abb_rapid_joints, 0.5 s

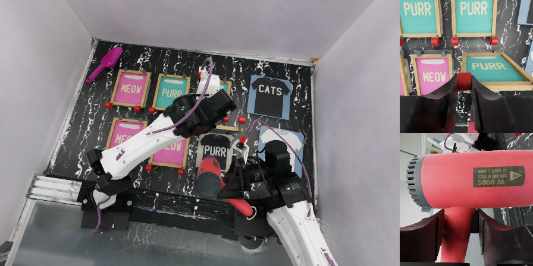R joints 17 40 29 -31 -81 25, 61 -111 221, -17 98 -13, 44 -4 -90, 54. L joints -57 122 134 -77 -30 -45, 297 -52 227, 62 -5 -78, -8 -100 -1, 20. Camera 38 -43 856, 30 0 -95, 4 -100 1
T_ROB_R: MoveAbsJ [16.5,39.5,29.3,-30.8,-81.0,25.3], vmax, fine, tool0;
T_ROB_R: g_MoveTo 53.7;
T_ROB_L: MoveAbsJ [-57.4,121.7,134.4,-76.9,-29.8,-45.3], vmax, fine, tool0;
T_ROB_L: g_MoveTo 20.0;

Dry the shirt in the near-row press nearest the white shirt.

T_ROB_R: MoveAbsJ [10.6,39.8,29.6,-30.7,-80.7,30.2], vmax, fine, tool0;
T_ROB_R: g_MoveTo 34.5;
T_ROB_L: MoveAbsJ [-57.4,121.3,133.8,-77.1,-29.2,-45.7], vmax, fine, tool0;
T_ROB_L: g_MoveTo 17.0;
